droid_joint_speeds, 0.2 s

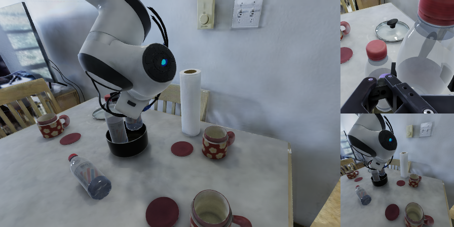R joints -3 28 -18 -108 82 112 49, 684 -25 221, 44 75 -49, 86 -51 0, 64. Camera 283 -453 452, 74 47 -48, 50 -86 -7

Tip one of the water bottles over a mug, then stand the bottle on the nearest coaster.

[-0.13, 0.08, -0.15, 0.32, -0.12, -0.22, 0.19, 0.73]
